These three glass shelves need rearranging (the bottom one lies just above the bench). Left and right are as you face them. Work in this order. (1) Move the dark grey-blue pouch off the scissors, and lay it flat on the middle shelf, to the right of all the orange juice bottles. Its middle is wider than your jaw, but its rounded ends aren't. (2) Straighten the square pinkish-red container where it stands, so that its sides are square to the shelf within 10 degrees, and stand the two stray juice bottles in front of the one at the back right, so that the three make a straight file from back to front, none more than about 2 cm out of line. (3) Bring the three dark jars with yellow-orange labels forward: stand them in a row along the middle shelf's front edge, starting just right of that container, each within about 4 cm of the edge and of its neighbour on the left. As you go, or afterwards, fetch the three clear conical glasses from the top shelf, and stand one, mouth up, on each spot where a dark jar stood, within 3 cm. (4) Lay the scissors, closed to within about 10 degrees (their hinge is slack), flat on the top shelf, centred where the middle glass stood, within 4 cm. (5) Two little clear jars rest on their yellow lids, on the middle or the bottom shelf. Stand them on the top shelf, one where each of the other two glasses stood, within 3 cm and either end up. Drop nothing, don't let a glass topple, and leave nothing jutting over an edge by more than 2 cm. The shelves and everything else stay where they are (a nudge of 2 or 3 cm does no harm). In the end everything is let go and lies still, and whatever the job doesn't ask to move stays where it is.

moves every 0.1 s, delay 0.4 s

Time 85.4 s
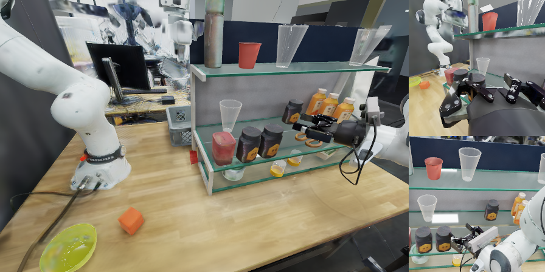C533 R581560369425506566566500575089e648450275

R516431550494506496500
R515437555494506497500
R510451555494505498500
R506462555494504498500
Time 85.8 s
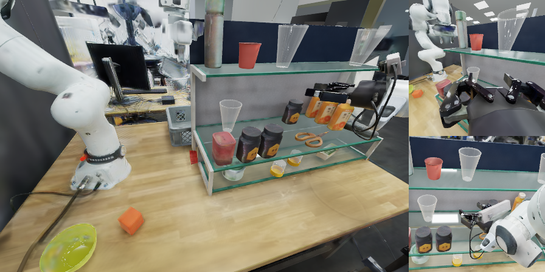C533 R588535380430511571571499570089e644444254

R500482548495503499500
R494498542495502499500
R492512531495500500500
R494518522495499500500
